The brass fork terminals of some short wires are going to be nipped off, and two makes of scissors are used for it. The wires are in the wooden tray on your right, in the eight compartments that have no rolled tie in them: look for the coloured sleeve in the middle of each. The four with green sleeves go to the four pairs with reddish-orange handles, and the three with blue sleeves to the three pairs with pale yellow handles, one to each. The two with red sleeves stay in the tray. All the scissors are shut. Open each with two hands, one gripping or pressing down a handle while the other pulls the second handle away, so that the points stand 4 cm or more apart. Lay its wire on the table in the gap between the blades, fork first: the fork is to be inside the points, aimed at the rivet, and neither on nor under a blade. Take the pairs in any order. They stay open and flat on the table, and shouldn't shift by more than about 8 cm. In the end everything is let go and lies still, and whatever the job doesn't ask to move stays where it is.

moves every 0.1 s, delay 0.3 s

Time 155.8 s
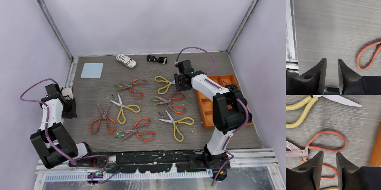C559 R552717392495586550599499512021 L398717350495594533599499516022

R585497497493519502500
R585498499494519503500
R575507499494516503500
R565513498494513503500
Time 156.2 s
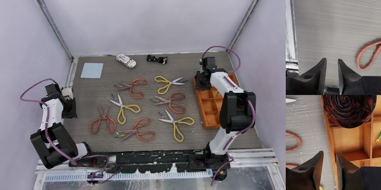C559 R582716391508589545599498486021 L398717350495594533599499516022

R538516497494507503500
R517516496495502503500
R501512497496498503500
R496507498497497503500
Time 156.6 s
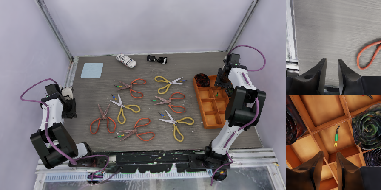C559 R608716392517590540593499464021 L398717350495594533599499516022

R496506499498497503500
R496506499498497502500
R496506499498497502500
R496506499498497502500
